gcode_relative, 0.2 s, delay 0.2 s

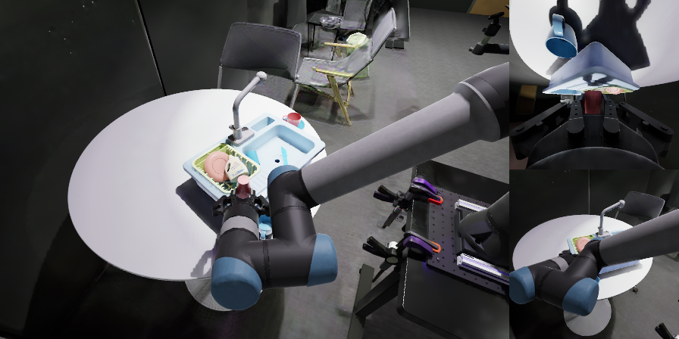R 634 260 141, 41 -81 -43, 89 45 1, 33. Camera 436 586 658, 30 -60 -74, -89 -45 0

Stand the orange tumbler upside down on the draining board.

G91 G1 X0.1 Y0.0 Z-2.8 A0.0 B0.0 C0.0 S0.1
